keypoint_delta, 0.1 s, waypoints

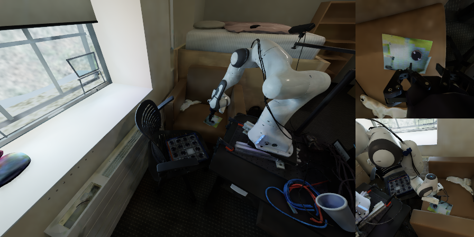R 349 856 1005, -1 100 1, -47 0 -88, 79. Camera 618, 0 65 76, 100 0 0

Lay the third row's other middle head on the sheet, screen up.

R442457416506500502503500493
